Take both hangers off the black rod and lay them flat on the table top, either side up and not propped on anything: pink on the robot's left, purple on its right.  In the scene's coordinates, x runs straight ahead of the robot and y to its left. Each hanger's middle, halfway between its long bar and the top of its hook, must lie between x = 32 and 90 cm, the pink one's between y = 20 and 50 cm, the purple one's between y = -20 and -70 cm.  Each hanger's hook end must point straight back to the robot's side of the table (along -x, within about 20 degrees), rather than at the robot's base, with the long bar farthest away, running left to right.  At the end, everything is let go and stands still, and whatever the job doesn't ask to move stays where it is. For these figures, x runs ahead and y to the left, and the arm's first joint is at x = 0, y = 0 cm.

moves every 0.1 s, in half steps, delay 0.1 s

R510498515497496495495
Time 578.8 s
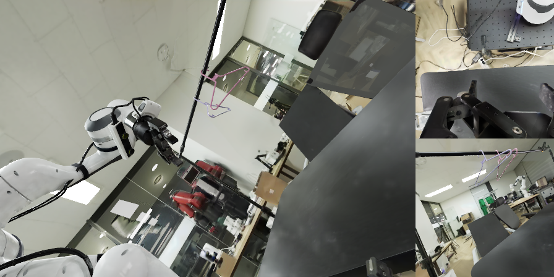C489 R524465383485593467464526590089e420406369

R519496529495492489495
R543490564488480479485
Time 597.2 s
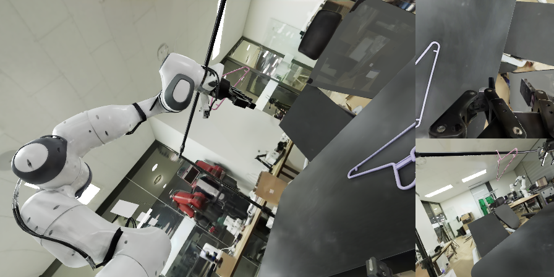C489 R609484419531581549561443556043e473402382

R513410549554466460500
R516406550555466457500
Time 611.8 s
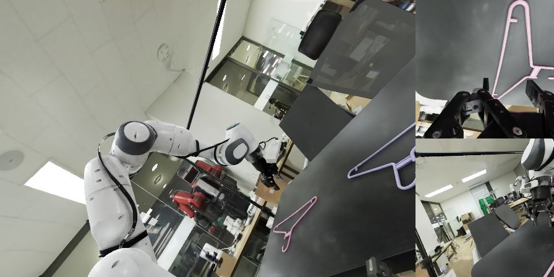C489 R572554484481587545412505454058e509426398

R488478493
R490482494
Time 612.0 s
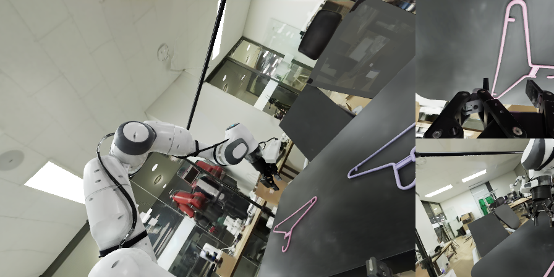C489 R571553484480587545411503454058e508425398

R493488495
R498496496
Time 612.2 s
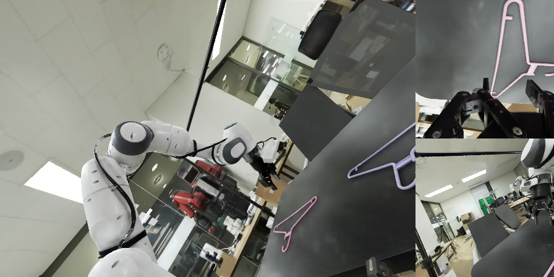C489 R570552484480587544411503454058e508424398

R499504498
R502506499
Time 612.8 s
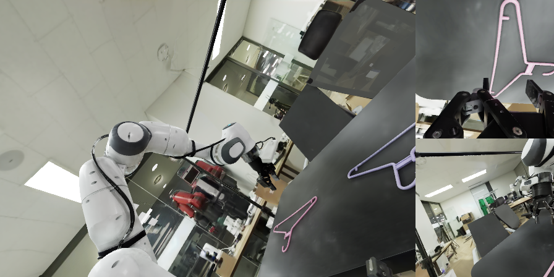C489 R569551483480588544411502455058e506423398

R504504504
R504504504
R503504505
R503504505
R503504505
R504504504
R504502504
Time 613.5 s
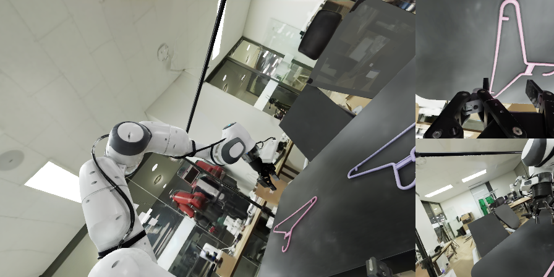C489 R569551483480588544411502455058e507423398

R504502504
R504500504
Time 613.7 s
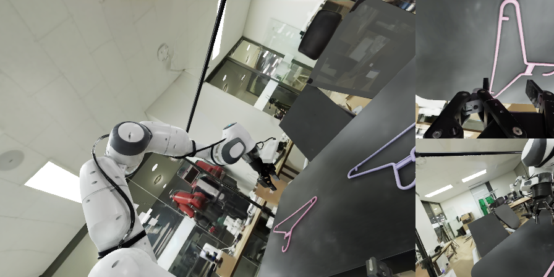C489 R569551483480588544411502454058e507423398

R504500503
hold
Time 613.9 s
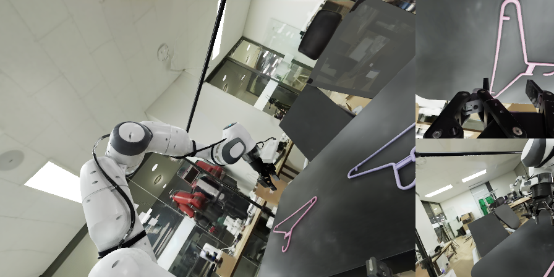C489 R569551483480588544411502454058e507423398

hold
hold
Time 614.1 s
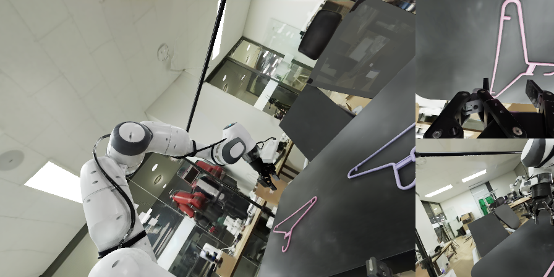C489 R570551483480588544411502454058e507423398

hold
hold
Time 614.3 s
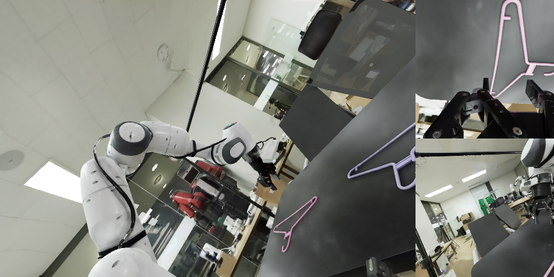C489 R570551483480588544411502455058e507423398

hold
hold
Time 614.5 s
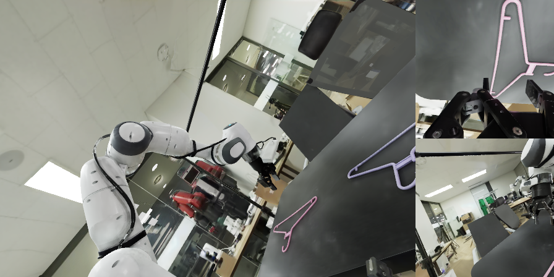C489 R570551483480588544411502454058e507423398

hold
hold
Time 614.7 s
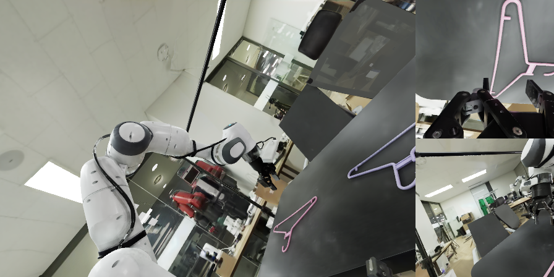C489 R570551483480588544411502454058e507423398

hold
hold
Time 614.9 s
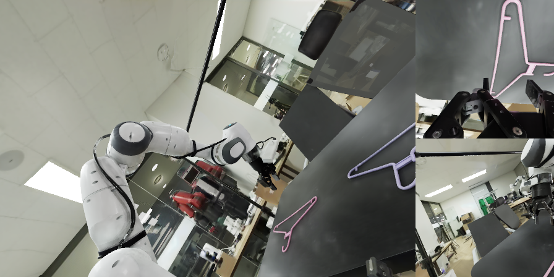C489 R570551483480588544411502454058e507423398

hold
hold
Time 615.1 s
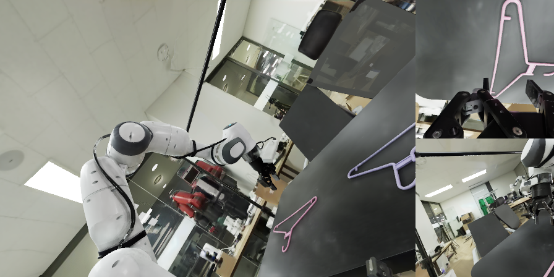C489 R570551483480588544411502454058e507423398

done
